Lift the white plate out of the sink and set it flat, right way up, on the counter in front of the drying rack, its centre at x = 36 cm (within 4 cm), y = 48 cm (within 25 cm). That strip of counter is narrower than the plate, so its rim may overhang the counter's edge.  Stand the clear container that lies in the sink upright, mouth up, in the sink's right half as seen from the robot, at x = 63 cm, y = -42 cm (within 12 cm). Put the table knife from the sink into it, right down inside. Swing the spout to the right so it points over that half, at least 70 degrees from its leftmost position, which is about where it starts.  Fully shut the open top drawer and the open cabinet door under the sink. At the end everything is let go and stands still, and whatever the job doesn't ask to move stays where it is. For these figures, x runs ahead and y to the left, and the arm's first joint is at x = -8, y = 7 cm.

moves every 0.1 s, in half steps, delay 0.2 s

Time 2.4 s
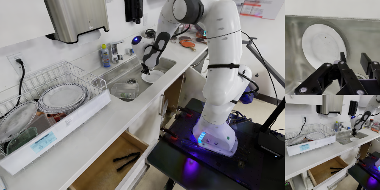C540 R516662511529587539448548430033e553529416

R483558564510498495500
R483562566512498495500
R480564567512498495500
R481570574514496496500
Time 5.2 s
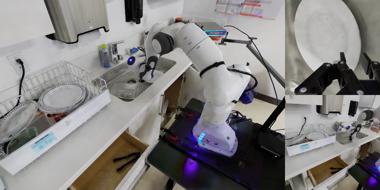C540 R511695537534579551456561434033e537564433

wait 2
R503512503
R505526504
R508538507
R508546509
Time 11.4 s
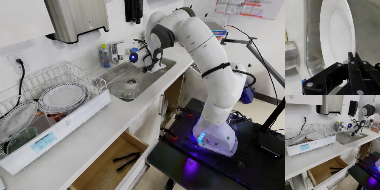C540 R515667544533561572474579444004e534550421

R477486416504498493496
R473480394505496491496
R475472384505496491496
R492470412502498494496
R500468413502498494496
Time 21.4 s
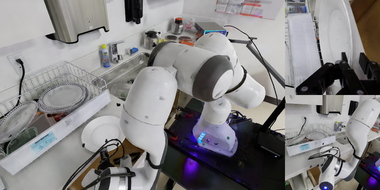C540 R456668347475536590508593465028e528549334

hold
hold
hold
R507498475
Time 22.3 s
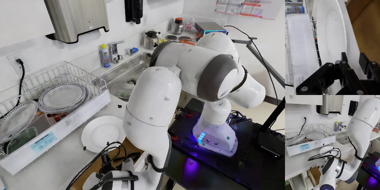C540 R460669339474540588510592462028e530547332

R567498457485496494489
R577502456479494492492
R561500470483496495500
R563498468480496496493
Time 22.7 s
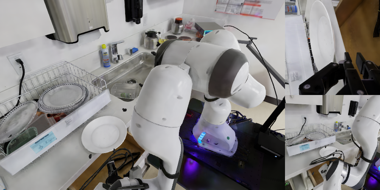C540 R467669331474546585514589457017e533545331

R568502466478496496493
R578504460476494495493
R563502470482496497500
R563508468480496496493
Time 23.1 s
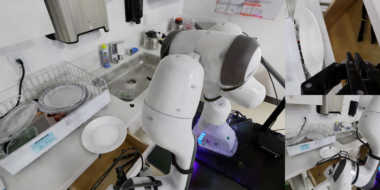C540 R478670324473556578521583448011e537538333

R564516465476496495494
R572526459473496494495
R554518472480498496500
R545534476480498496500
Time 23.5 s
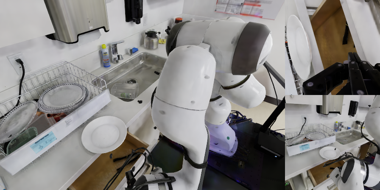C540 R488673318473566570527575440004e540534335

R534552477480498496500
R533572474477496493490
R521588479481496494496
R507600483482496497500
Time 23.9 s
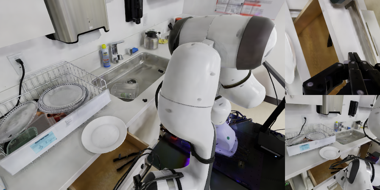C540 R494678314474573564531569434003e541533336

R498598487486496498500
R490598491488498499500
R484596491490498499500
R473582492492498500500
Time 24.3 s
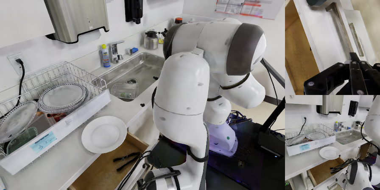C540 R498691312475580555536561429000e537537335

R466570494493498502500
R460554501
R457542506498500506500
R455534510
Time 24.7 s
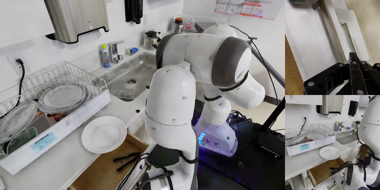C540 R496700313476582552538557427000e533542334

R455530510502500507500
R449528516504500507500
R441524522506500508500
R419522541514500510500
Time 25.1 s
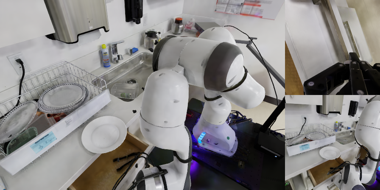C540 R493702315476582553537558427000e530545335

R402520557519500514500
R411518549519498512500
R405518554521496512500
R404516557525496514500
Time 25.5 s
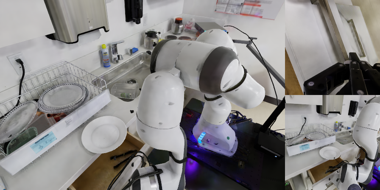C540 R487703319475579555534561429000e529547334

R412516551524496511500
R407516556526496512500
R402516559528496512500
R410514553526494512500
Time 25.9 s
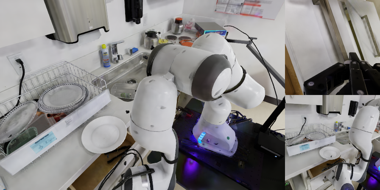C540 R476703328471573562531569434000e526551334

R405514556527494514500
R402514557527494514500
R416514546524496511500
R420514545522496511500
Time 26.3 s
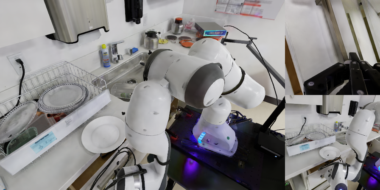C540 R468703334469567568528575440000e525555333

R423514542520496510500
R437512532517494507500
R439512530515494506500
R444510527515494506500
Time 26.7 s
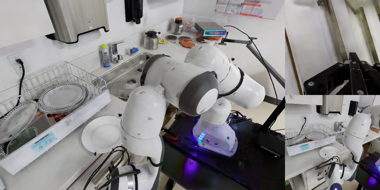C540 R460704340467561572526579445000e523559333

R450510523513494506500
R452508521511494505500
R455508520509496505500
R458508517510496503500
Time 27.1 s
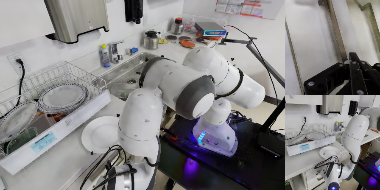C540 R455704343466558574525581447000e522561333

R460508515510496503500
R460508515508496502500
R460508515507496504500
R460508517507496504500
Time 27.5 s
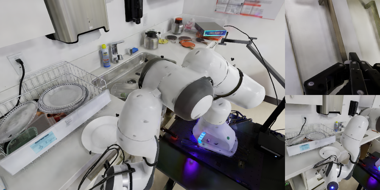C540 R453704345465557574525582448000e521562333

R460508517508496502500
R460508517508494502500
R462508516508494502500
R464508515505494504500
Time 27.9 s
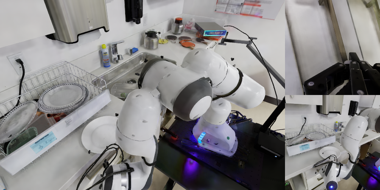C540 R452704346466557575524582448000e521563333

R468508511505496504500
R468508509505496504500
R470508510505496504500
R471510508505496504500
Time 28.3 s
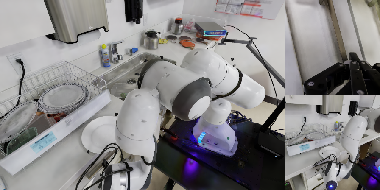C540 R451704346465557575524582449000e520563334

R472508509506496502500
R481508507
R500500500500500500500
R500500500
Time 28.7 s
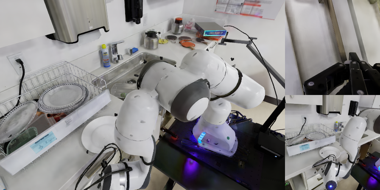C540 R449705347464556575525583450000e520564334

hold
R502496501
R525492484
R551490469
R574480453
R596470441496504499500
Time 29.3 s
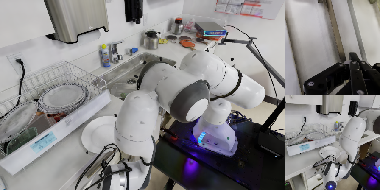C540 R449705346464556575525583450000e520564333

R599462446496506501500
R597428453487516500500
R593396460479526500500
R579362471471534500500
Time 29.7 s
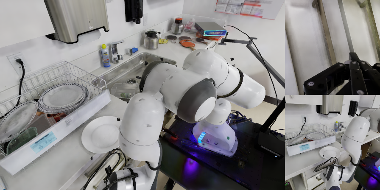C540 R458703338464557573526582449000e523559332

R570340481465538498500
R563332491461540497500
R561334499458540494500
R560352509456538493500
